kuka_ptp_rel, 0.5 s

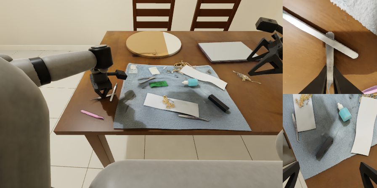R joints 15 86 56 -129 38 50 -86, 455 -306 203, 22 48 -85, 90 -43 -1, 89. L joints -53 49 -59 -107 -9 72 -72, 488 231 16, -4 7 -100, -89 -46 1, 9. Torso joints 480. Base. Camera 62 58 469, 69 0 -72, 1 -100 0

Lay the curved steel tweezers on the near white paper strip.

L: PTP_REL {A1 -16.89, A2 -15.56, A3 -20.87, A4 19.03, A5 -1.12, A6 2.89, A7 -10.12}
L: GRIP(0.0)
